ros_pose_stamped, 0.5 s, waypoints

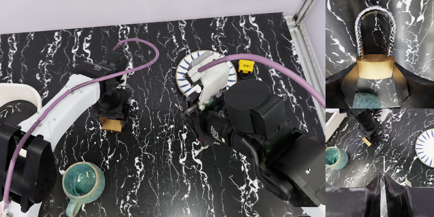R 281 -95 317, 68 53 -50, 58 -81 -8, 6. L 402 96 32, 13 -2 -99, -22 -98 -1, 57. Camera 55 -33 847, 41 -2 -91, -9 -100 -1
right_pose: {position: {x: 0.2805, y: -0.0949, z: 0.3170}, orientation: {x: -0.831, y: -0.245, z: -0.465, w: 0.184}}
right_gripper: {position: 0.0059}
left_pose: {position: {x: 0.4024, y: 0.0963, z: 0.0324}, orientation: {x: 0.992, y: -0.109, z: 0.068, w: 0.004}}
left_gripper: {position: 0.0569}

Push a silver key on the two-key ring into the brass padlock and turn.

right_pose: {position: {x: 0.2806, y: -0.0949, z: 0.3170}, orientation: {x: -0.831, y: -0.245, z: -0.465, w: 0.184}}
right_gripper: {position: 0.0000}
left_pose: {position: {x: 0.4002, y: 0.0977, z: 0.0545}, orientation: {x: 0.991, y: -0.109, z: 0.074, w: 0.006}}
left_gripper: {position: 0.0160}
